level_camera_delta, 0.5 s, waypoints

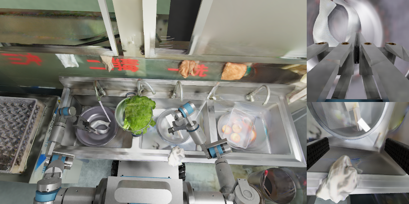R 210 1218 324, 18 98 0, 97 -18 14, 92. L -465 1420 391, 33 94 -7, -2 -7 -100, 0. Camera 1277, 2 91 42, 100 -2 0

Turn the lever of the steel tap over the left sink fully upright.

R501489495500501500502 L506496508502497498500
